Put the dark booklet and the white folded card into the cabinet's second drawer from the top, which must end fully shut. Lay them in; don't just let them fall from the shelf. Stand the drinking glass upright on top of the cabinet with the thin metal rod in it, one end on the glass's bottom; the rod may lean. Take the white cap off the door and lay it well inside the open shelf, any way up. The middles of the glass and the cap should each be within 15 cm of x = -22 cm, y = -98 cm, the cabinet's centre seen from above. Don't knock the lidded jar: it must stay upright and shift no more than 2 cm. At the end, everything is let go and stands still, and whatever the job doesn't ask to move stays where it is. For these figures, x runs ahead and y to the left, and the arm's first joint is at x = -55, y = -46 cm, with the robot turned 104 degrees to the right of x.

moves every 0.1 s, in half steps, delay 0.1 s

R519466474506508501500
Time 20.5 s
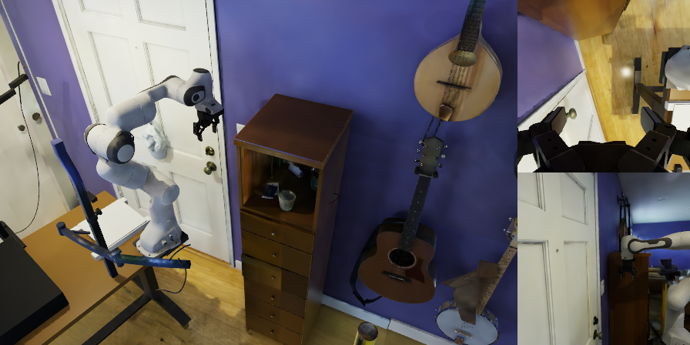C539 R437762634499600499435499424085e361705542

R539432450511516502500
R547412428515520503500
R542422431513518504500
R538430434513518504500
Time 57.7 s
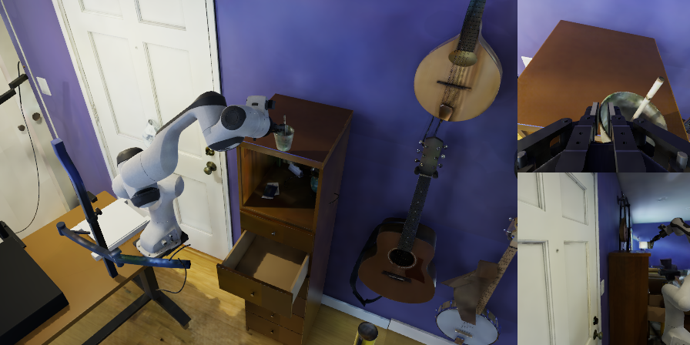C539 R514689543539558571592483464010e392720513

R515490558
R509490537
R511500539502498498490e510504498
R513512548e509508492
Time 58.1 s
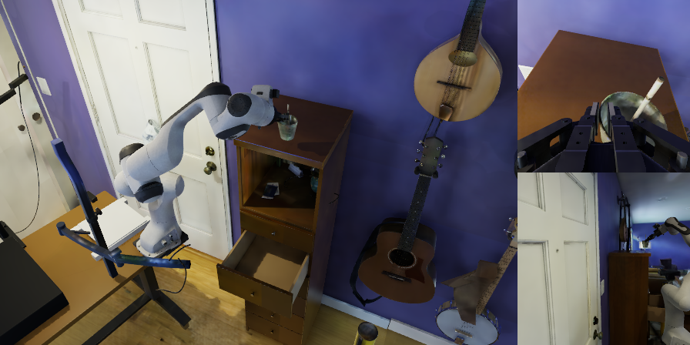C539 R518687554539558572592483464010e394718515

R518518560502496500490
R511508537
R504506520
R505512515502500500490
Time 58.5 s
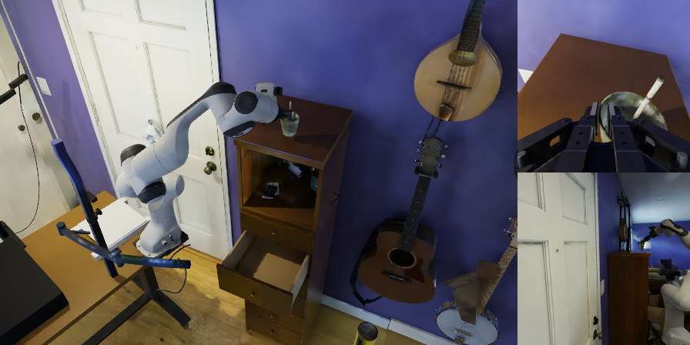C539 R520691564537558573593483466010e396718515

R505518528
R506510523502498500490
R502506512
R502504508
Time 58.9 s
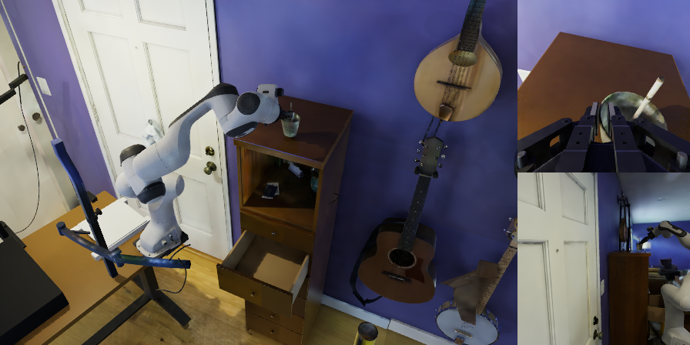C539 R521694569536558573593484467010e395719515

R503506507
R502508508502498500490
R501508506
R501506506
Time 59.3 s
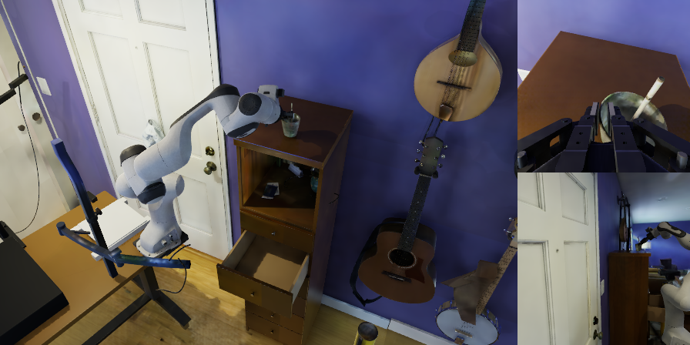C539 R522696571535558573593484468010e396719514

R503502504
hold
hold
hold
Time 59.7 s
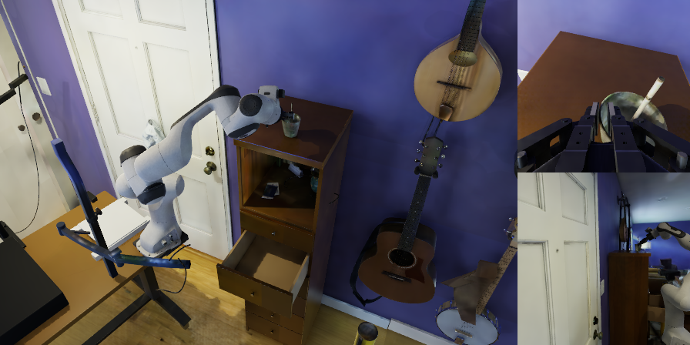C539 R522697572535558574593484468010e396719514

hold
R500498498500498500521
R500498500500500500521
R500498500500500500521
R500500500500500500512
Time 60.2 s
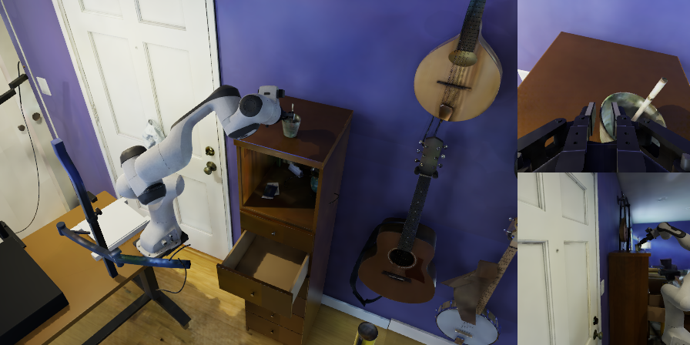C539 R522697572535558574594484468024e396719514

hold
hold
hold
R496486489
R490474480498502500500
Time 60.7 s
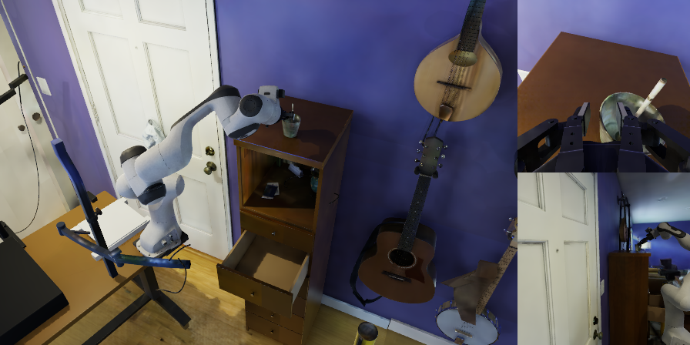C539 R522696571535557574593484468031e396719514

R483458465
R480452459
R468478451500498502500
R460506449503494504500
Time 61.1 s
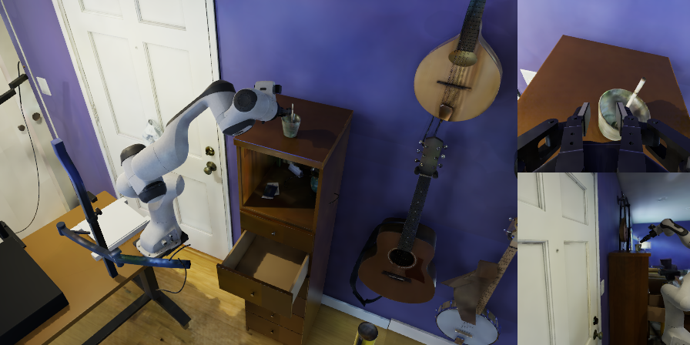C539 R518689564536558573593484468031e396719515

R467518464
R469520465502496502500
R467528464500496502500
R460536451502494502500
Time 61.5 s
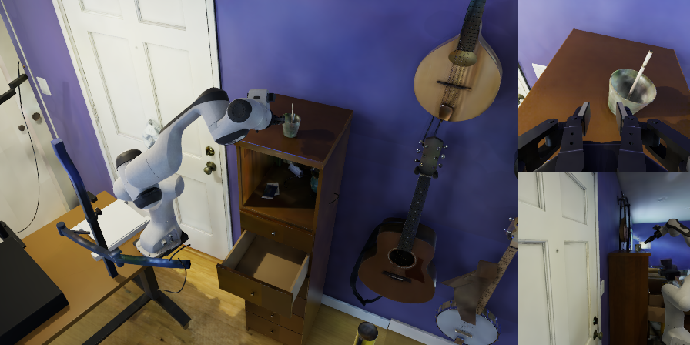C539 R512692555532558575594486470031e392722511

R476522468
R482526479500496502500
R481540477499496504500
R471554457501494504500
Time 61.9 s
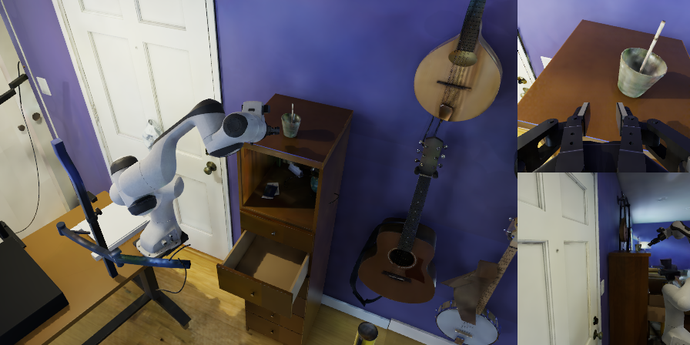C539 R506700547528558576596488474031e387727506

R479532467e487530476
R489534484500496502510e494526481
R494548489498494502510
R487566474499492504508
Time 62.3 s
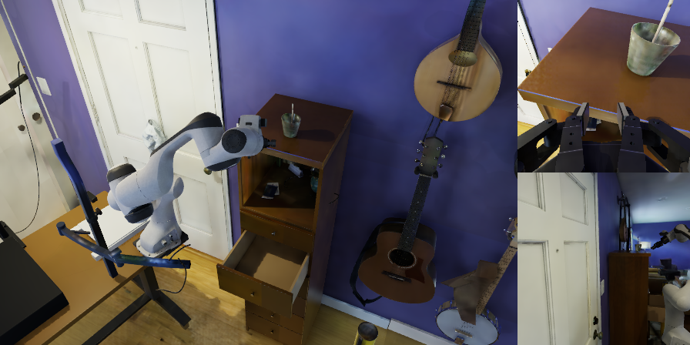C539 R503708542525558578597489477037e384731502

R487540476
R494538491500496502511
R500552498498494502511
R498576490498492502509
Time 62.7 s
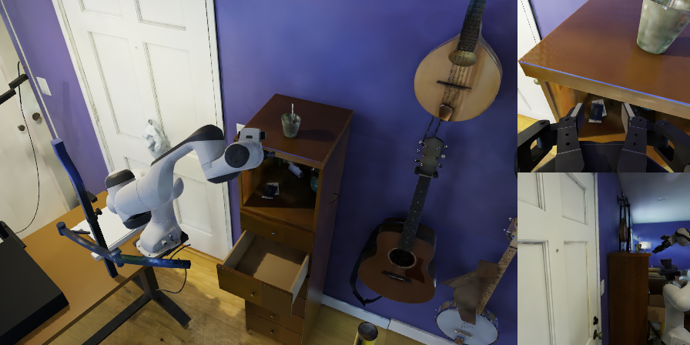C539 R501718538520558579598491481048e383736500

R498542490
R500538502500496502510
R506552509498494502510
R510576510498492502508
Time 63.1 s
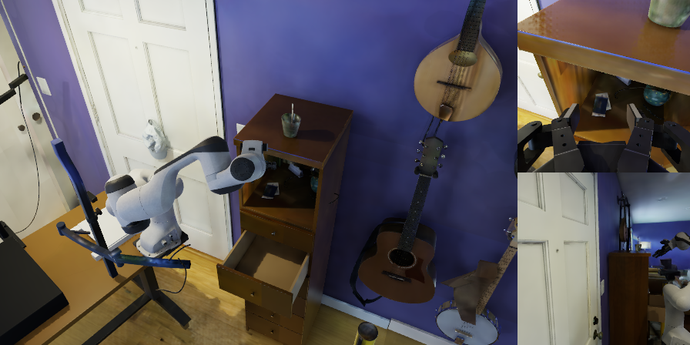C539 R501729537516559579599493486059e382740497

R507544503
R506536509498498500510e506522489
R509548517496496503510e508520490
R513568528499492504508
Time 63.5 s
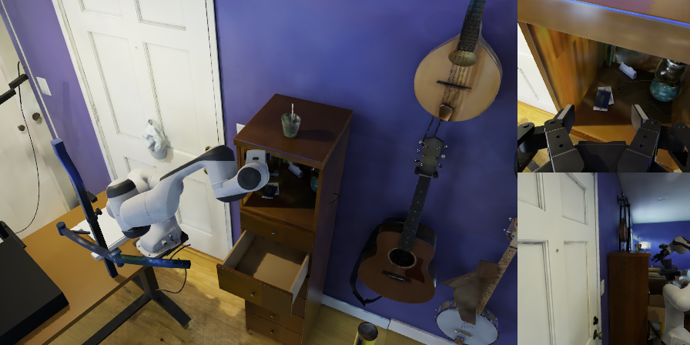C539 R502740539512560579599494490069e383743496

R513542514
R509534513500498500509
R508544521498498500509
R515568534498494502507
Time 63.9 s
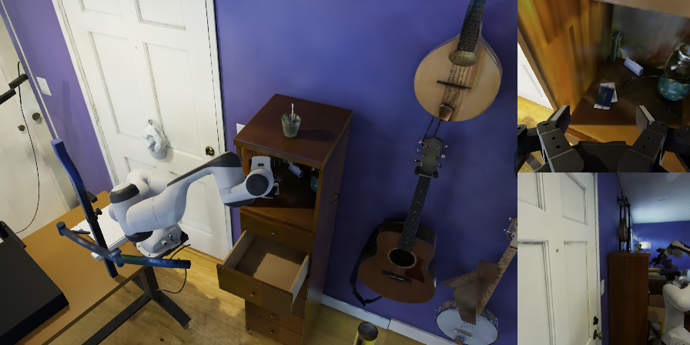C539 R504751543508561579600496493078e385747494

R512542520
R509532517498498500500
R508542523498498500500
R514562540498496500500
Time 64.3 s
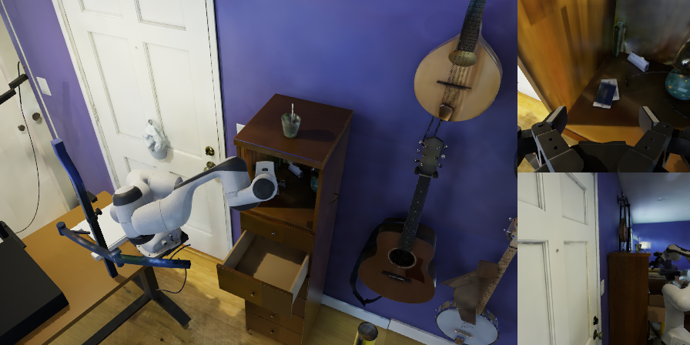C539 R506761549505562579600497497082e387749493

R513540524
R508530521498498500500
R507540527
R513560544498496502500e521520494
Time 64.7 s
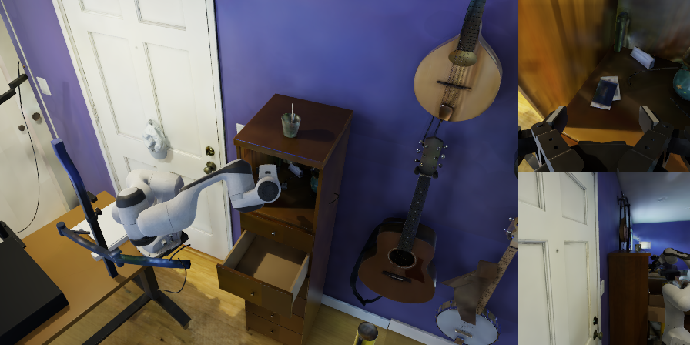C539 R508770555503562578600497499082e389751493

R512538528e517518495
R509528525
R506536531498500500500
R508554551
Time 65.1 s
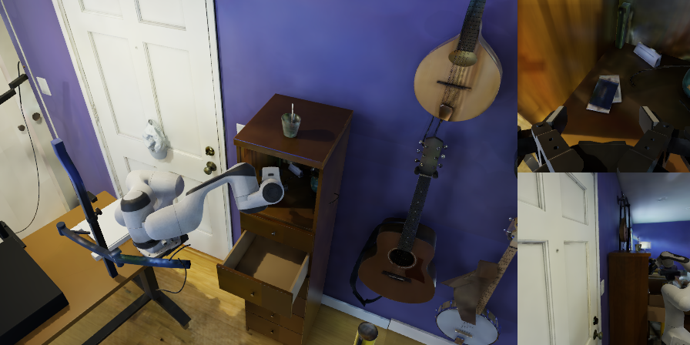C539 R510778562500563578600498501082e393754492

R510534533498500502500
R507526527498500500500
R504530534
R505540548498498500500
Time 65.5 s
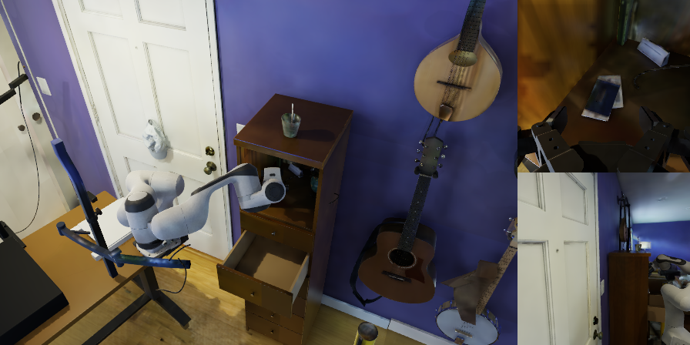C539 R511786570499564577600498503082e396755492

R509532537
R506520519
R503518516
R501518518498500502500
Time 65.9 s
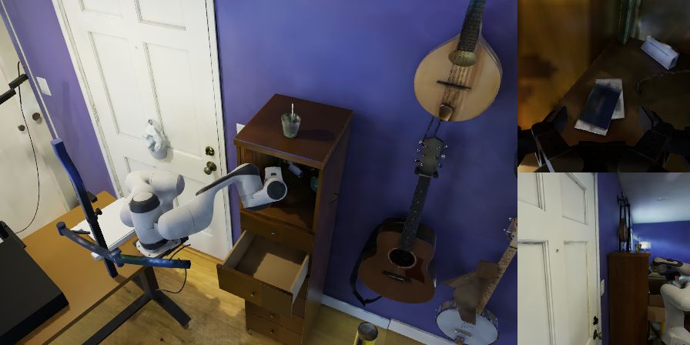C539 R512792578498564577600498504082e399756492

R503516516
R504512511
R503510507
R502510508
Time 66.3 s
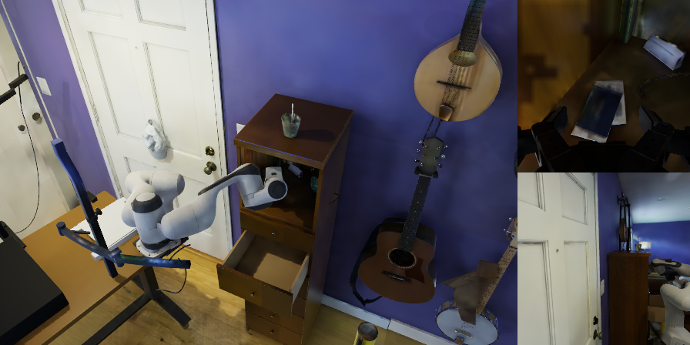C539 R513795581497564577600499504082e401756493

R502510510
R502510508
R501508504
hold
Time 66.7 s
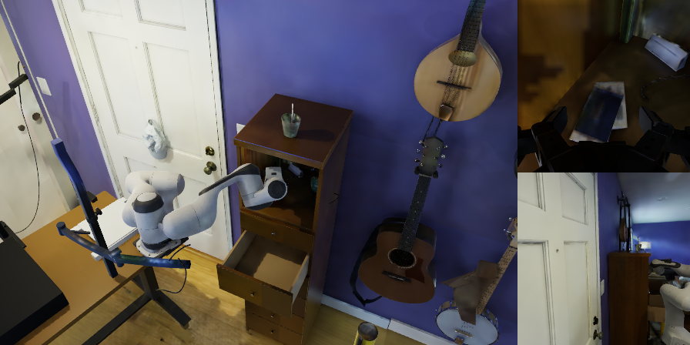C539 R512796583497564577600499504082e402756493

hold
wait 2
R500504502
R502506508
R500508512
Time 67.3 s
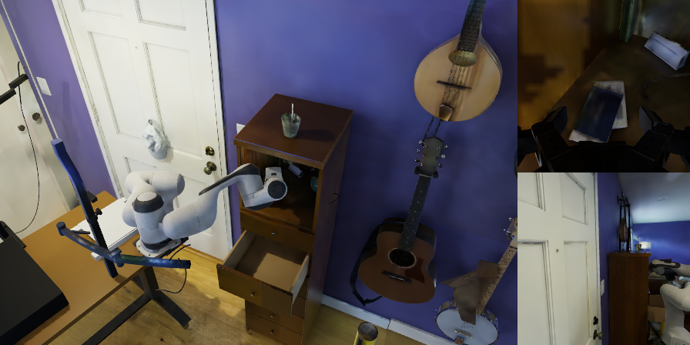C539 R513797583498564576600499504082e402756493

R501510514498500500500
R500510512
R502508512
R502508512
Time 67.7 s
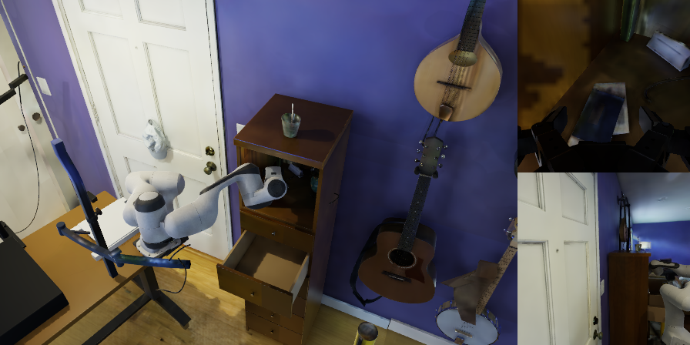C539 R512799586497565576600500504082e403756493

R502508512
R501508514
R502506508
R502508508498500502500
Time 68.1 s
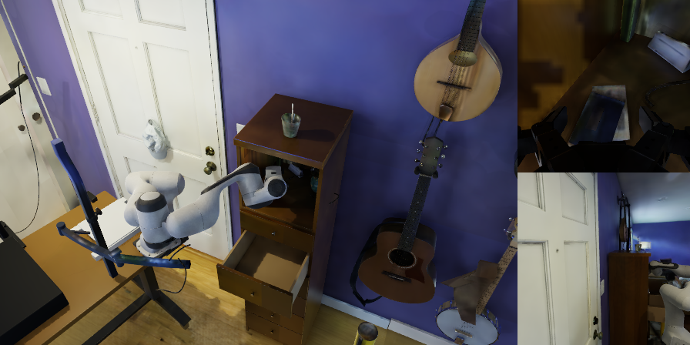C539 R513800589497565576600500504082e404756493

R502510508
R500510512
R502510510
R500512508
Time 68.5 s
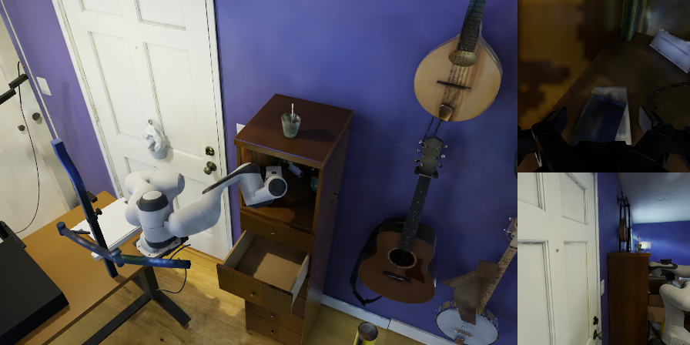C539 R513802590497565576600501504082e405756494

R500512510
R500508508
R501508506
R501510504
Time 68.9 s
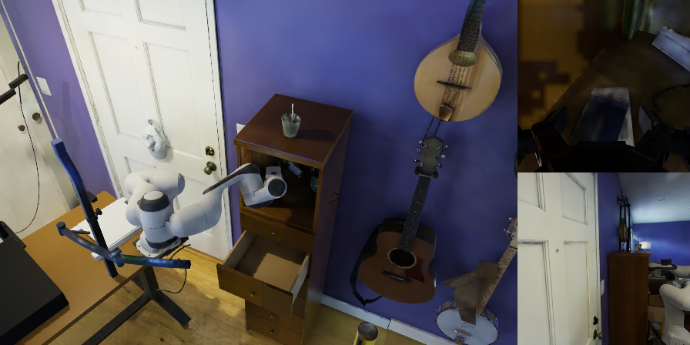C539 R512804592497565575600501504082e406756494

R502514508
R502510508
R501508504
R500506500
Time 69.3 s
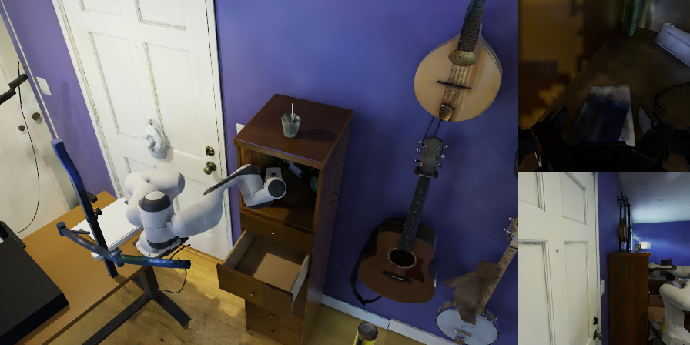C539 R512806593497566575600501504082e407756494

R500508500
R500508500
R500510500
R500510502
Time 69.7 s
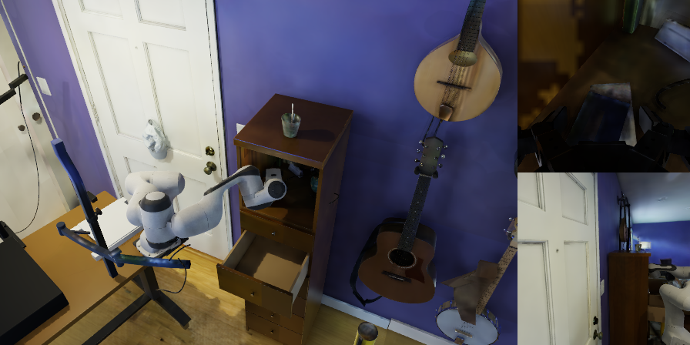C539 R512808593497566575600501504082e407757494

R500512502
R500514500
R500500500
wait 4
R500502500500500500460
